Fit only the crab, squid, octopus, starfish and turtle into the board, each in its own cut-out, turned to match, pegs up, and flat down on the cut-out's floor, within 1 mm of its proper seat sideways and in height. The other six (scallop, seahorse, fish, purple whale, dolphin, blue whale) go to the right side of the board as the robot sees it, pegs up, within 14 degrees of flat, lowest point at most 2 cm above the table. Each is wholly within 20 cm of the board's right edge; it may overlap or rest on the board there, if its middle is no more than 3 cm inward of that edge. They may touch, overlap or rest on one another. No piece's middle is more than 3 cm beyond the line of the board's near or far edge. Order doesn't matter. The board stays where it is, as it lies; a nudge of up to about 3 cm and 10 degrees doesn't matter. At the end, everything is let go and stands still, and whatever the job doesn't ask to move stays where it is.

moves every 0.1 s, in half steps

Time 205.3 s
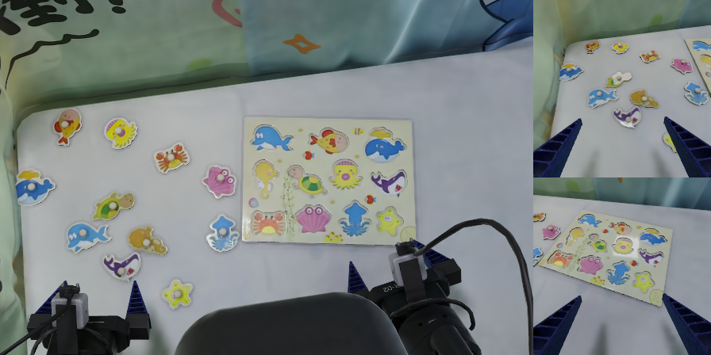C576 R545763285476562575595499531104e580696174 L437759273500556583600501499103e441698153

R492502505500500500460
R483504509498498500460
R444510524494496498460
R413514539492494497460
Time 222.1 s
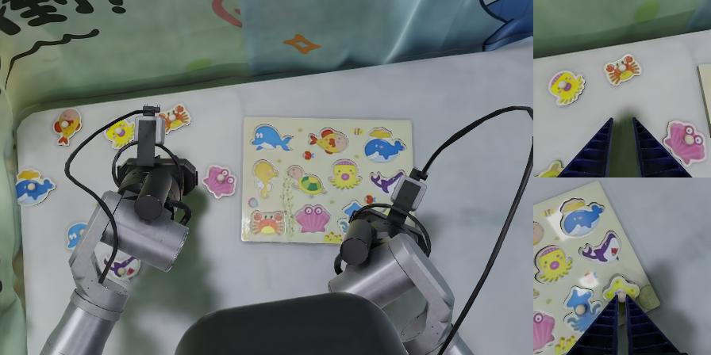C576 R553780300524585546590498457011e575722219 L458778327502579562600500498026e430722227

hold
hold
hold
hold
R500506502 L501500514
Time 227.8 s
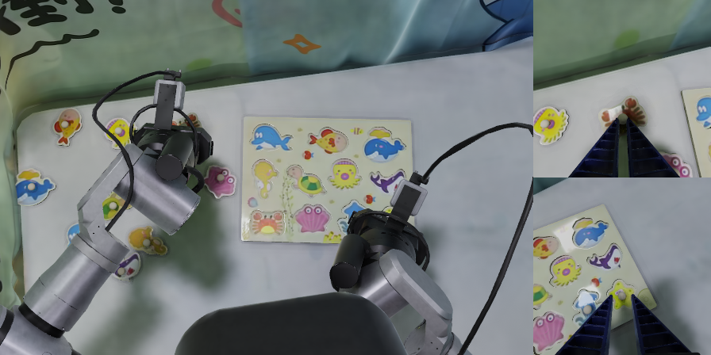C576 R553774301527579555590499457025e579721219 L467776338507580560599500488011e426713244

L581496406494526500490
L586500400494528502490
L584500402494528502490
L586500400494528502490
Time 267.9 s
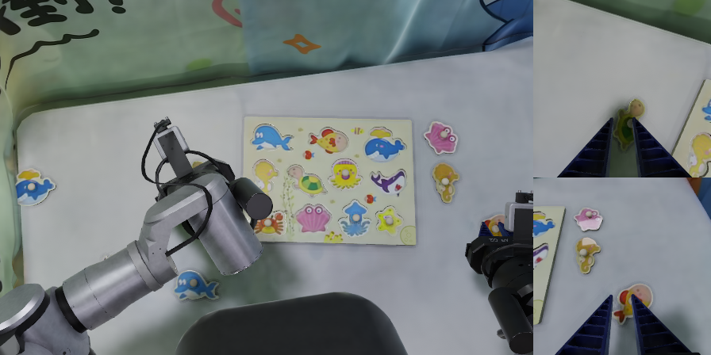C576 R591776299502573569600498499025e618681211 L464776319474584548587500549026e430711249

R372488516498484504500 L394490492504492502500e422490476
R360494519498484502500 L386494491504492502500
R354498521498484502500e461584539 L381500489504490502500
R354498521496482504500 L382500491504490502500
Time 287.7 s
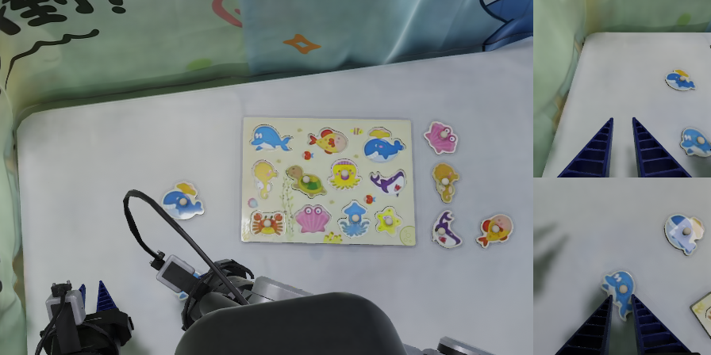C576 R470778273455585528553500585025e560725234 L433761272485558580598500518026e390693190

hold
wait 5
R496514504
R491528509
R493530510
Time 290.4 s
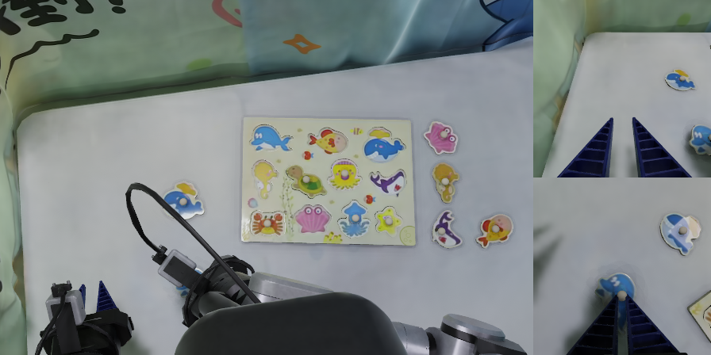C576 R472778276456585529555500583011e564723240 L433761272485558580598500518026e390693190

R582478530500518500490
R609488539500526500490
R619492541500528500490
R625496544500528500490
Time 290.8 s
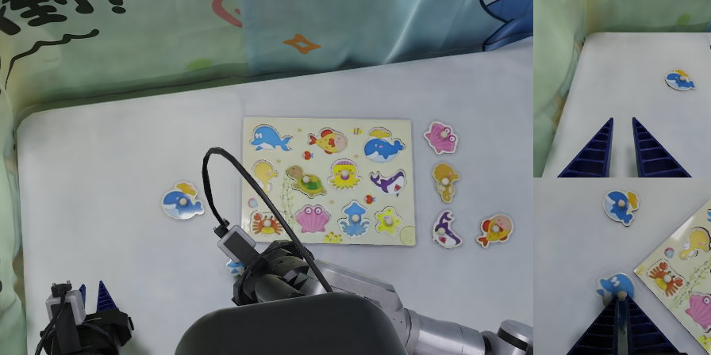C576 R495776284463585537569499572011e579720238 L433761272485558580598500518026e390693190

R625496544500528502490
R627496544500530500490
R627496544502530500490e567464457
R627498544502530500490e562462457
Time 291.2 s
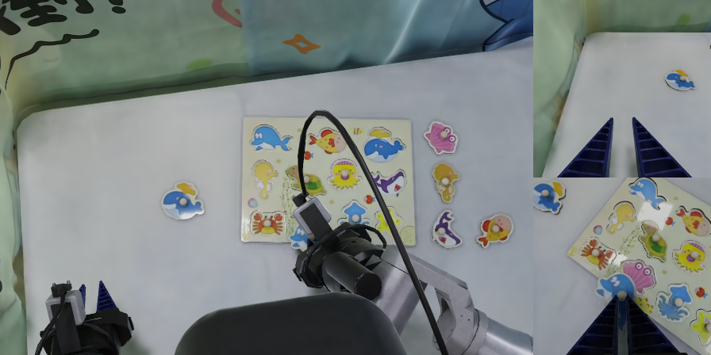C576 R522776293471585544583500556011e595712231 L433761272485558580598500518026e390693190

R629500542500530500490
R627498544500530500490
R629498544500530498490
R633500544500530498490
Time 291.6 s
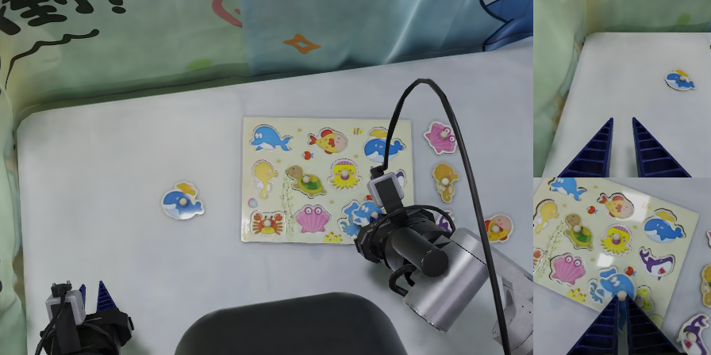C576 R548775303481585549593500537011e606703226 L433761272485558580598500518026e390693190

R633500546500530500490
R633500544500530498490
R633500544500530498490e521472488
R631500544500530500490e515478493
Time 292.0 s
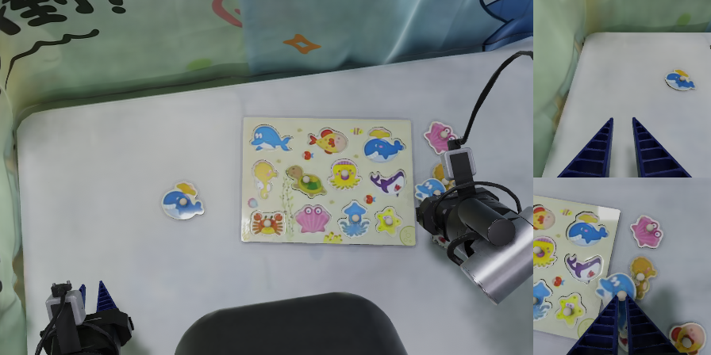C576 R575776312491585552599500516011e612696224 L433761272485558580598500518026e390693190

R633500544500530498490
R619506539500526498490
R602514534500522498490
R565522521500514498490
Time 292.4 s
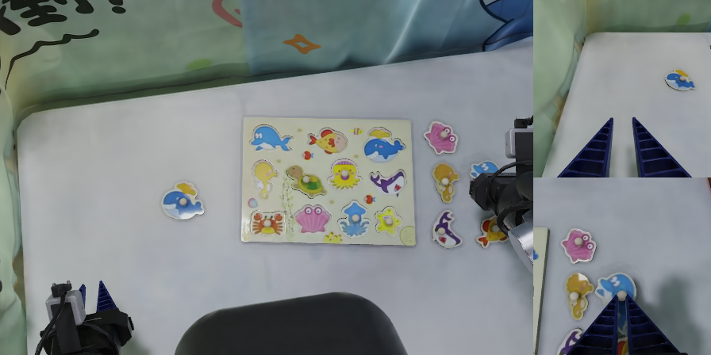C576 R596777319500585552600500500011e614693226 L433761272485558580598500518026e390693190

R531530510500506500490
R508532503
R502528498
R498518498
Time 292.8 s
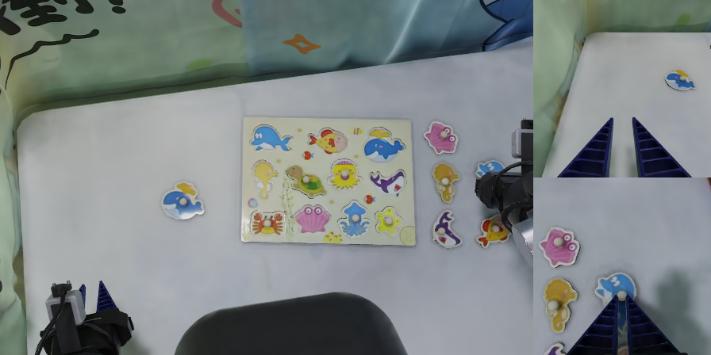C576 R600783320502585553600500497011e613695227 L433761272485558580598500518026e390693190

R498514500
R498506500500500500516
R498502498500500500516
R498500500500500500512
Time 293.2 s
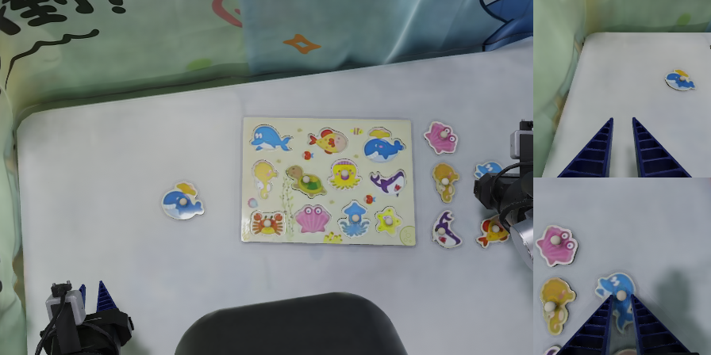C576 R600784320502585553600500497024e612696227 L433761272485558580598500518026e390693190

hold
hold
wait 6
R500490500
R500478500
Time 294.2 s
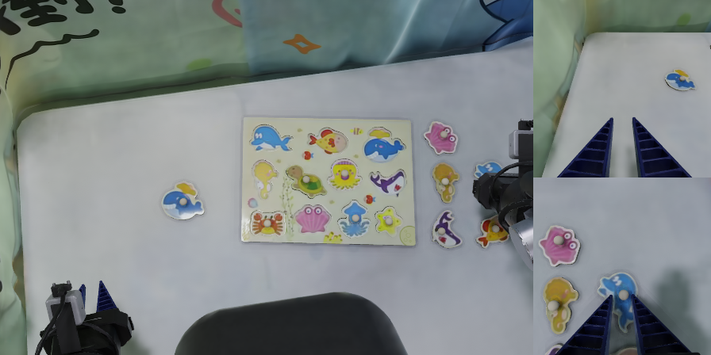C576 R599783320502585552600500497025e613695227 L433761272485558580598500518026e390693190

R494466500502498498500
R486462499
R448470496502490500500
R418478494502484500500
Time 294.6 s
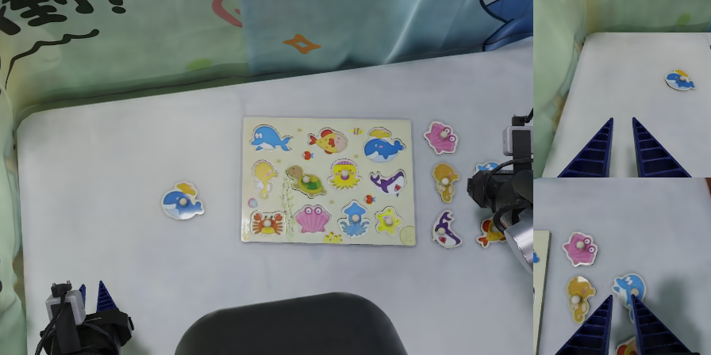C576 R592776319500585553600499501025e613694226 L433761272485558580598500518026e390693190

R385490487502478502500
R371494488504476502500
R365498488502476502500
R365498488502474502500
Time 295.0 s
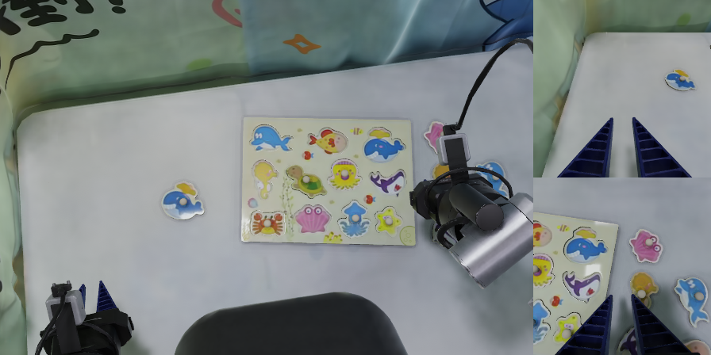C576 R566776317491584554598499518025e608701228 L433761272485558580598500518026e390693190

R364498490504474502500
R367500488504474500500
R365498488502474500500
R365498486502474502500
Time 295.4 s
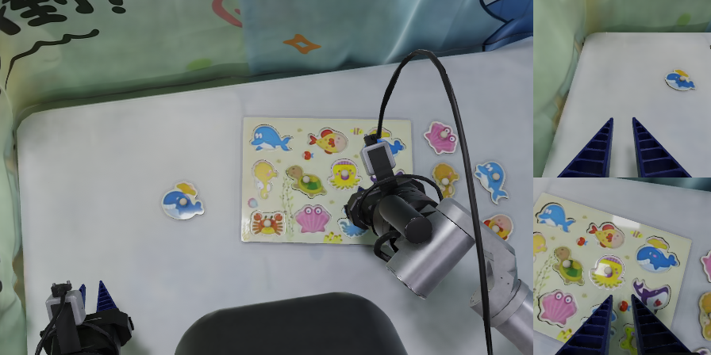C576 R539775315480582553593499536025e597710234 L433761272485558580598500518026e390693190

R367498488504476502500e432544525
R369500486502476502500e426542524
R369502486502476502500
R373502488502476500500
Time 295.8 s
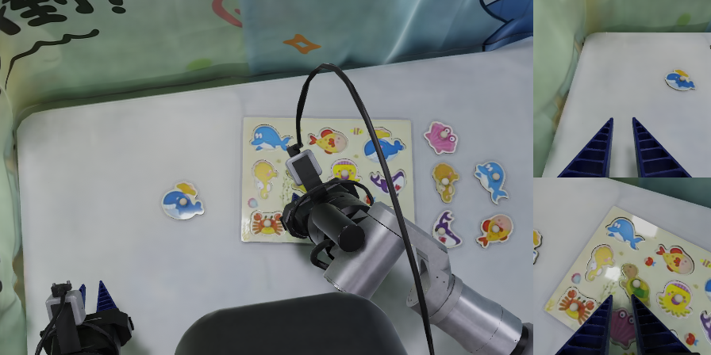C576 R511775312470581551586500552025e583718240 L433761272485558580598500518026e390693190

R371502486502474500500
R371502488502474502500
R371506486502476502500
R373508488502476500500
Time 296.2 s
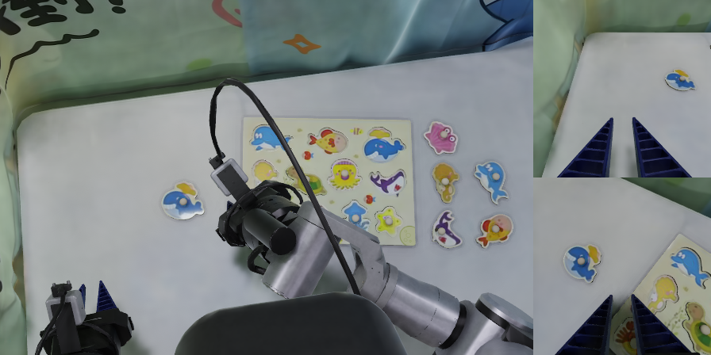C576 R486775310461580546576500564025e569721247 L433761272485558580598500518026e390693190

R386512489502478500500
R402512490502482502500
R442514494500488500500
R472512498500494500500e490486531
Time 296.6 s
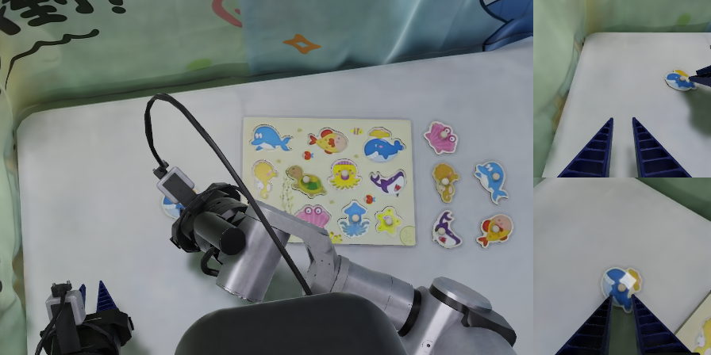C576 R466777307454579541567500574025e555720253 L433761272485558580598500518026e390693190

R494510502e504488526
R500504502
hold
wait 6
R498514506
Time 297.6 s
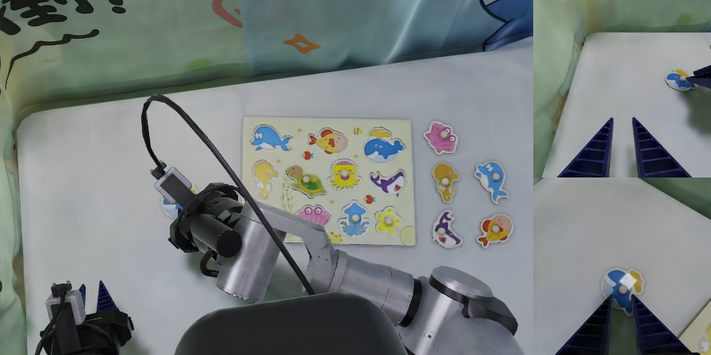C576 R465778308454579541567500575025e556719256 L433761272485558580598500518026e390693190

R491526511
R491530507
R494528506e494490522
R498518504e500486526
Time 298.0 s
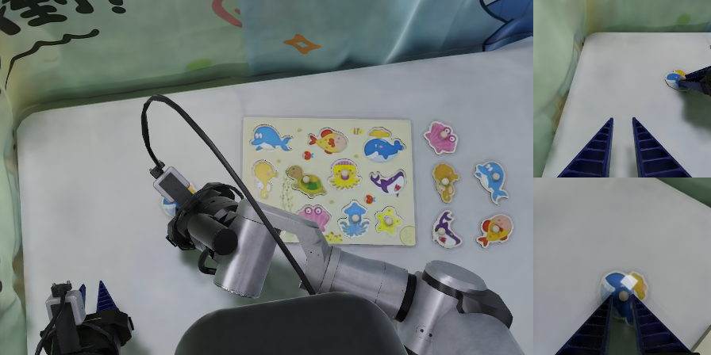C576 R464783309454579541567501574025e554718257 L433761272485558580598500518026e390693190

R502508504
R500502500500500498474
R500500500500500498474
R498500500500500500488
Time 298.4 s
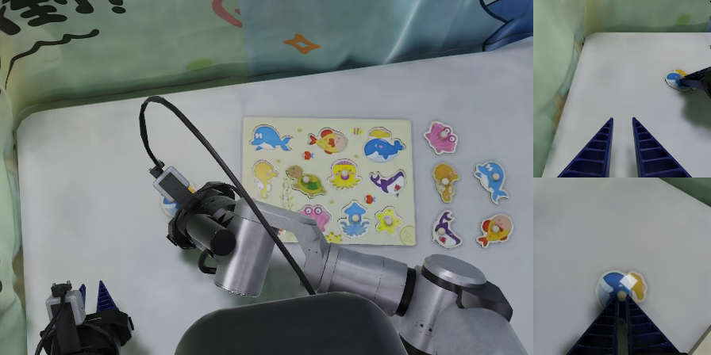C576 R464784310455579541567499574011e554717259 L433761272485558580598500518026e390693190

R500500498500500500490
R500500500500500500490
R500500500500500500490
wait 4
R500488500
R500476500
R508464503
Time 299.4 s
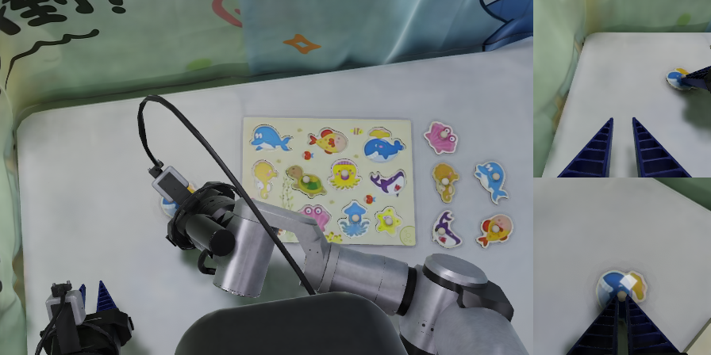C576 R464782309455579541567499575011e556717259 L433761272485558580598500518026e390693190

R516458505e522486522
R553466516500508500490e549488516
R583476520502512500490
R612490525500518500490
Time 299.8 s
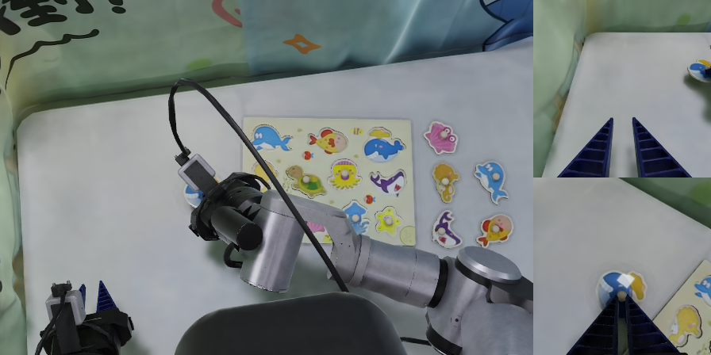C576 R477776313458579544571499570011e566715260 L433761272485558580598500518026e390693190

R624494526500520500490
R632498528500520500490
R628498526500520502490
R628496528500520502490
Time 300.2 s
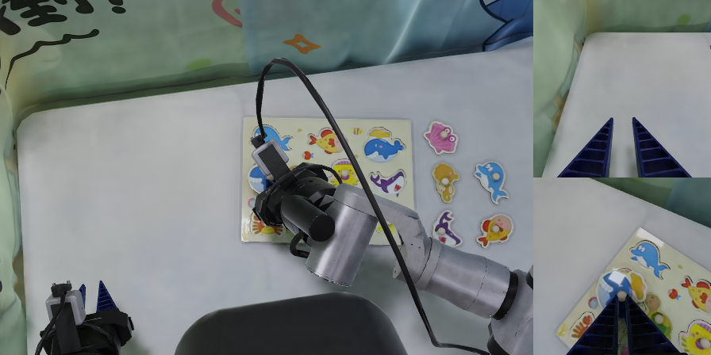C576 R505776318465579550581499559011e585711255 L433761272485558580598500518026e390693190

R628498528500520500490
R630498530500520500490e567474457
R630498528500520500490e564470457
R634498530500520500490
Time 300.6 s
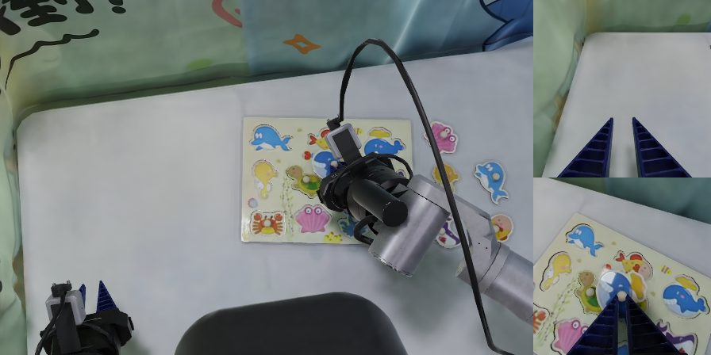C576 R532775324472579554588499547011e600704247 L433761272485558580598500518026e390693190

R632498528500520500490
R636500531500520500490
R634500528500520500490
R638500531502520498490e534464475
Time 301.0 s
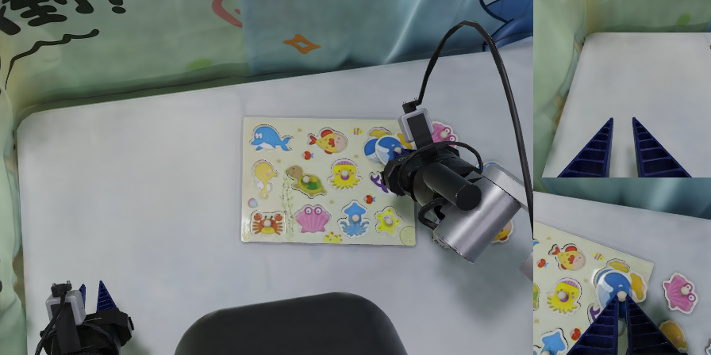C576 R559775330479579558594500534011e610695243 L433761272485558580598500518026e390693190

R634500530500520500490e528466480
R638500529500522500490
R640498533500522498490
R622508525500518498490
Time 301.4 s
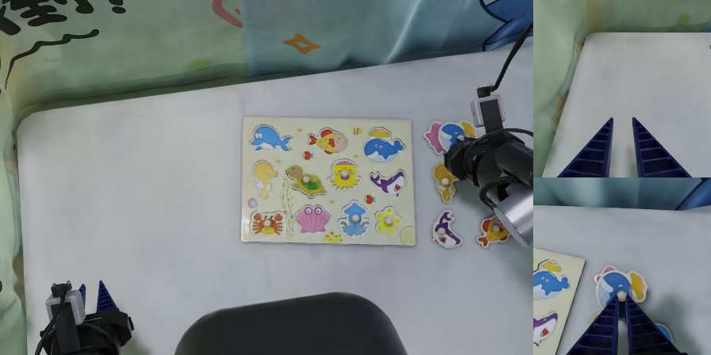C576 R586776336488579560598500520011e615688241 L433761272485558580598500518026e390693190

R606512524502516498490
R567522515500510500490
R536530507500506500490
R510530503
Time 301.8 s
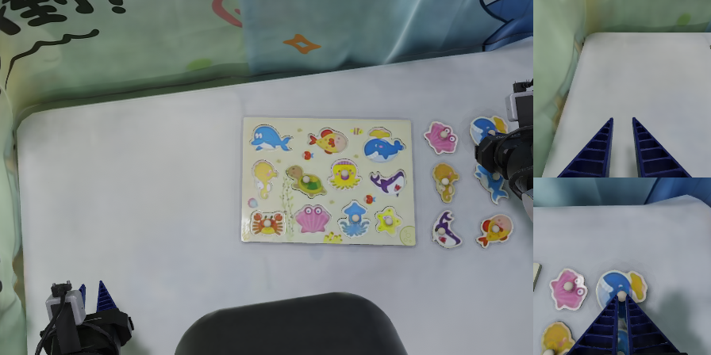C576 R598780338492579561599500514011e615688242 L433761272485558580598500518026e390693190

R504528500
R500516502
R500510500
R500504502500500500516
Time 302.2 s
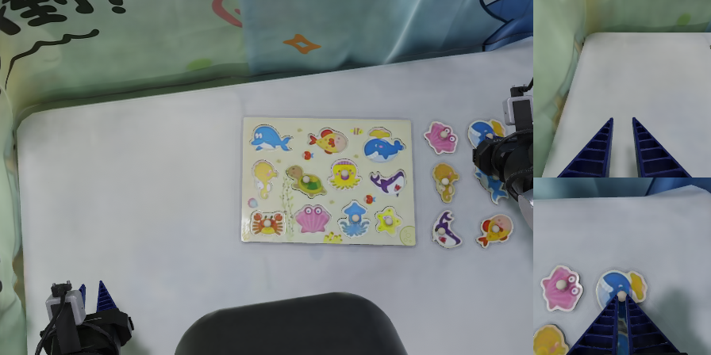C576 R598784338492579561599500514012e613690243 L433761272485558580598500518026e390693190

R500502502500500500516
R500500502500500500512
hold
hold
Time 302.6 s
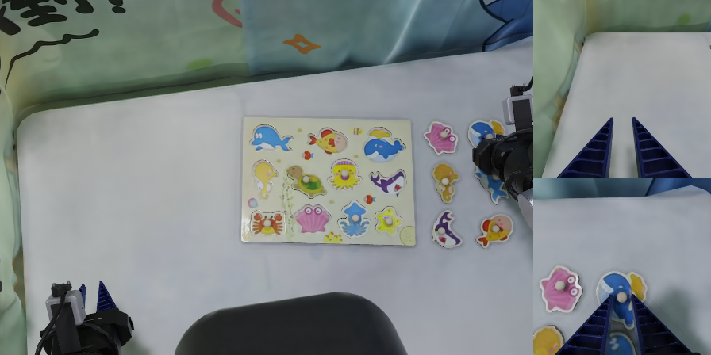C576 R598784339492579561599500514025e614690243 L433761272485558580598500518026e390693190

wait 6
R500488500
R500478500
R496462494504500500500
R495450488506500500500
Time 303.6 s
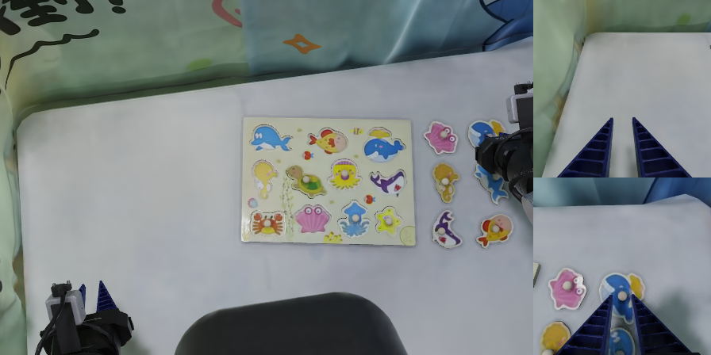C576 R598778338492578562599500513025e615687239 L433761272485558580598500518026e390693190

R486442469516500501500
R479434456524500504500
R474442444526498506500
R476444446528498504500
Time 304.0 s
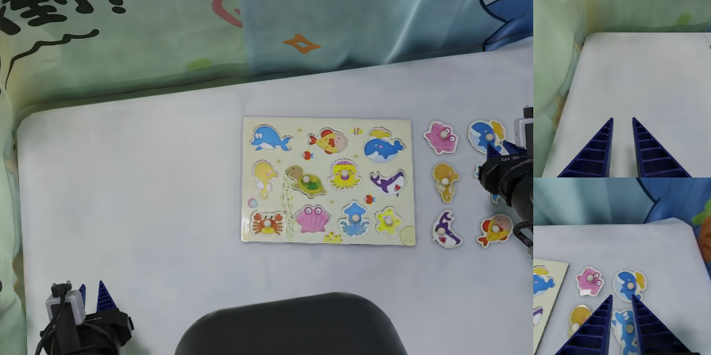C576 R595767331491568573599499514025e618685225 L433761272485558580598500518026e390693190

R483464461518500505500
R491478481508502503500
R498488496
R500496498
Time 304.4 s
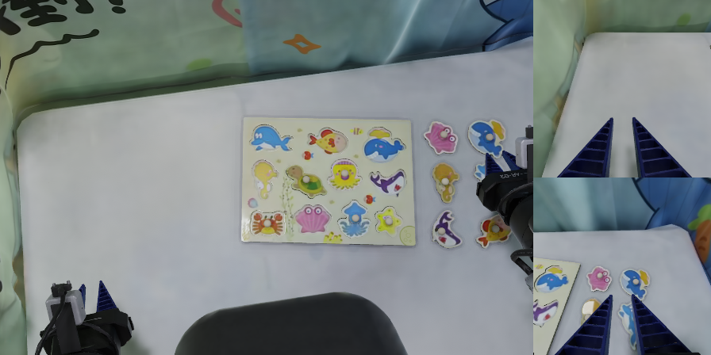C576 R593763325490562578599499514025e617687214 L433761272485558580598500518026e390693190

hold
hold
hold
hold
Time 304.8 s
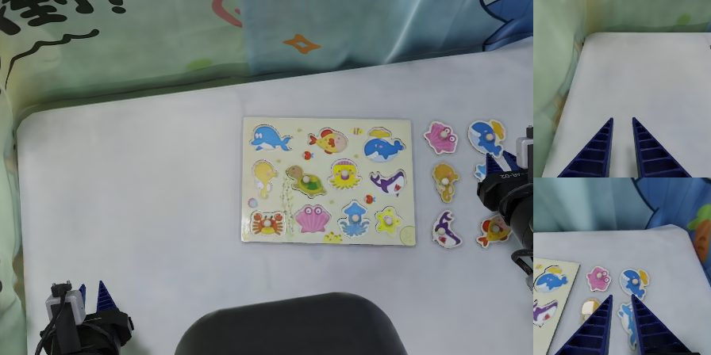C576 R593762325490562578599499513025e617687214 L433761272485558580598500518026e390693190

hold
hold
hold
hold
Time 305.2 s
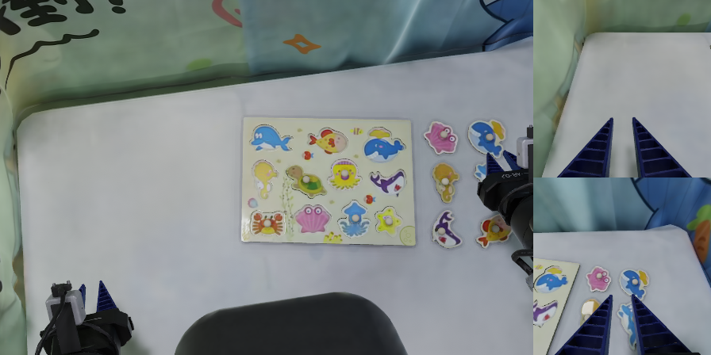C576 R593762325490562578599499513025e617687214 L433761272485558580598500518026e390693190

hold
hold
hold
hold
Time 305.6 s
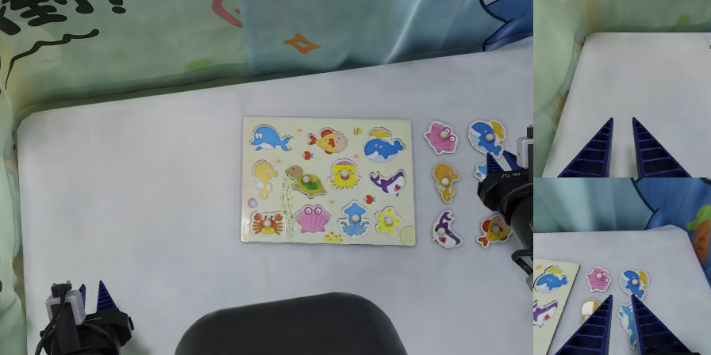C576 R593762325490562578599499513025e617687214 L433761272485558580598500518026e390693190

done
